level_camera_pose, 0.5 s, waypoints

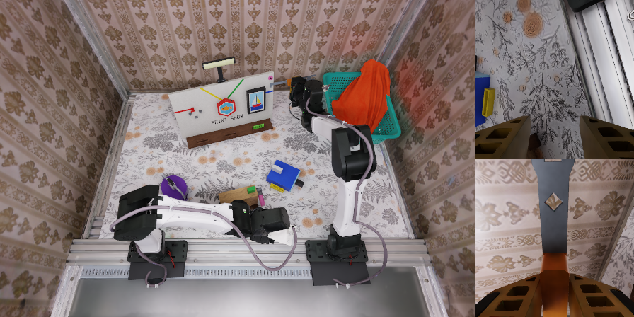R 203 764 777, -20 21 96, 2 98 -21, 18. L 94 857 229, 44 87 21, -26 35 -90, 38. Camera 949, -2 87 49, 100 3 0
R551691444480521596502598479018 L524714307544587521474535410038

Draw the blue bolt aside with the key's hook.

R554691439475521595511598481004
